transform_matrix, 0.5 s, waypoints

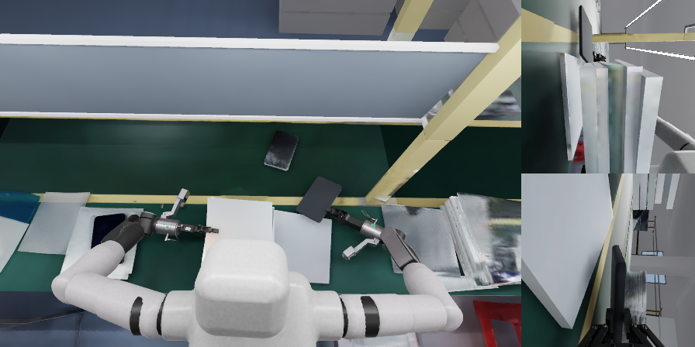R 387 -291 56, 53 82 -20, 15 14 98, 12. L 274 144 111, -14 -99 0, 0 0 100, 60. Camera -17 -6 1175, 45 -1 -89, 1 -100 1
right matrix: -0.835 0.151 0.530 0.387 0.549 0.143 0.824 -0.291 0.049 0.978 -0.202 0.056; gripper: 0.012
left matrix: 0.990 0.004 -0.140 0.274 -0.140 -0.003 -0.990 0.144 -0.004 1.000 -0.002 0.111; gripper: 0.060

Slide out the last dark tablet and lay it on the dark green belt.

right matrix: -0.834 0.149 0.532 0.388 0.550 0.142 0.823 -0.291 0.047 0.979 -0.200 0.058; gripper: 0.000
left matrix: 0.990 0.004 -0.141 0.274 -0.141 -0.005 -0.990 0.144 -0.004 1.000 -0.004 0.111; gripper: 0.019
